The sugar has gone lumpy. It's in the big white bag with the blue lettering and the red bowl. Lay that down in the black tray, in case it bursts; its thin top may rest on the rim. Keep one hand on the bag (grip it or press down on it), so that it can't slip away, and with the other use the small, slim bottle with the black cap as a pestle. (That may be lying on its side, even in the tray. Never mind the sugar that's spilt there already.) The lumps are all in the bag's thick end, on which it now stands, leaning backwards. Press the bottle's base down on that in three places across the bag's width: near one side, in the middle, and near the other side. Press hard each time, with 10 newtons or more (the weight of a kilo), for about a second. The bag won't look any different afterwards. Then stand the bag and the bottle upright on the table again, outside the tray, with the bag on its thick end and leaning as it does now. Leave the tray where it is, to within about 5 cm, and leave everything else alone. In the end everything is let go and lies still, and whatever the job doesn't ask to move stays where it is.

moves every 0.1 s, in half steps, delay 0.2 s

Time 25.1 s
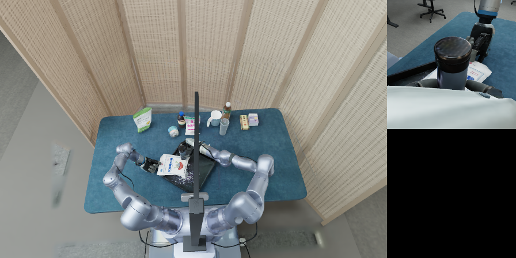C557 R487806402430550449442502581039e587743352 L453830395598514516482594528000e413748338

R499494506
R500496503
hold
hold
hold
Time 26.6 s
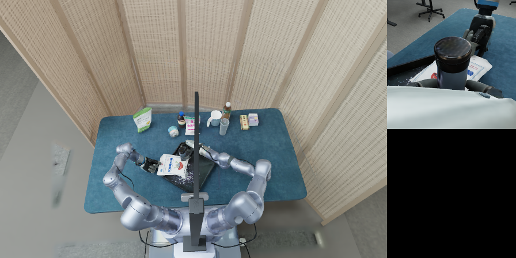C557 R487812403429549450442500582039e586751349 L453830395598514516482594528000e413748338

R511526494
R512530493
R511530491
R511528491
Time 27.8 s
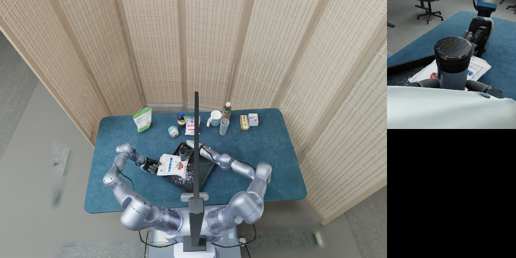C557 R487813403427547451443498582039e586754347 L452830395598514516482594528000e412748337

R511526491499498493490
R511528491499500493490
R511528491499500493490
R511526491499498493490
R511526491499498493490
R511526491499498493490
R505510493499498493490
R497492497499498493490
R497478487499500493490
R497466477
R493478454
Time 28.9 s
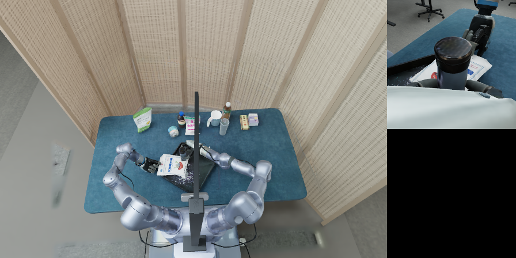C557 R487812403429550450443500582039e586751349 L453830395598514516482594528000e412748337

R494496445
R498504453
R499518470
R498528476
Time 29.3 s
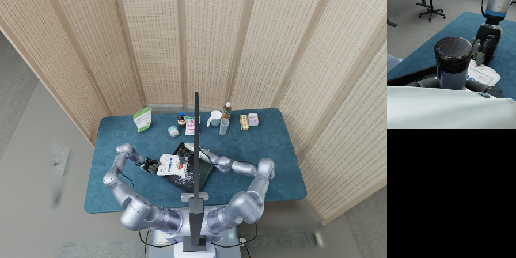C557 R486807395429550450443500582039e589748349 L453830395598514516482594528000e412748337

R498524478
R501520492
R500522497
R499516496
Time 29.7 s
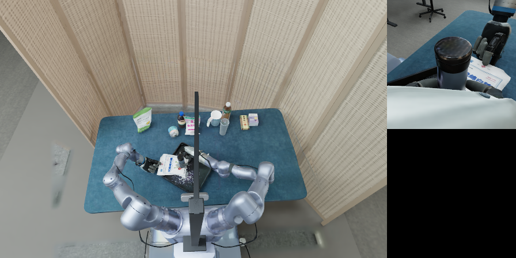C557 R486811391429550450443500582039e589751347 L453830395598514516482594528000e412748337

R503516495
R506518495
R508522494
R511524494
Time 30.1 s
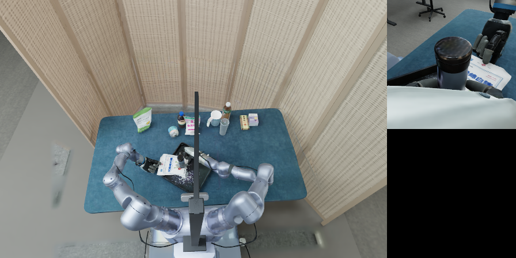C557 R485813391429550451443499582039e589754345 L453830395598514516482594528000e412748337

R512528493
R512528493
R512528493
R512526493
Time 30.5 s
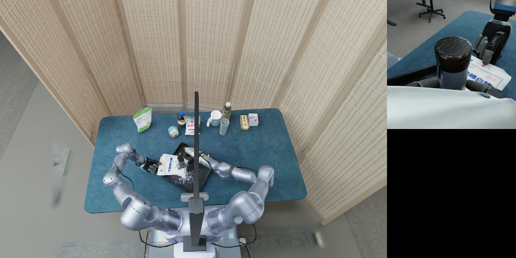C557 R485813391428549451442498582039e589755344 L453830395598514516482594528000e412748337

R512526493
R512526493
R512526493
R513526494
R512526493
R512526493
R513526494
R513526494
R512526493
R512526493
R513526494
R513526494
R512526493
R505510496
R497492497
R499482486
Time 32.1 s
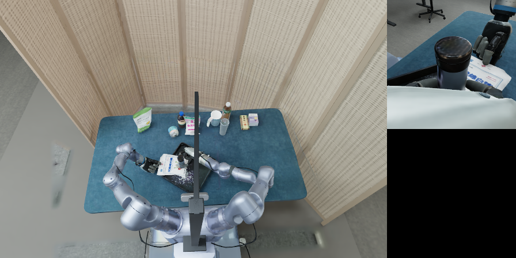C557 R485813391428549451442498582039e589755344 L453830395598514516482594528000e412748337

R499474477
R494484455
R493496444
R495504450
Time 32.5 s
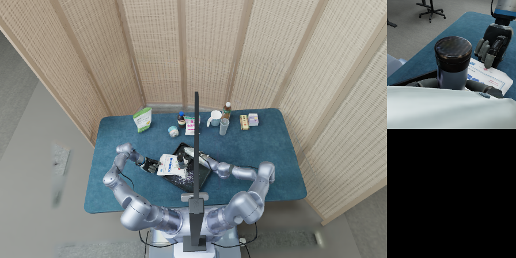C557 R485809389429550451443500582039e590751347 L453830395598514516482594528000e412748337

R497516468
R499526477
R498524481
R500520490
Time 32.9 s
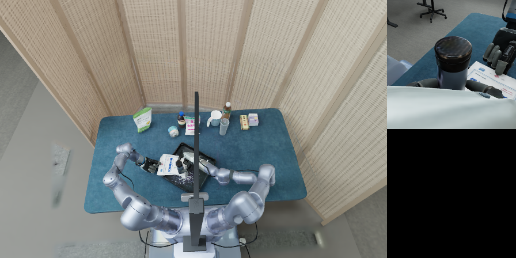C557 R484810380429550451443500582039e590754344 L453830395598514516482594528000e412748337

R500522497
R499518496
R501512494
R505516493
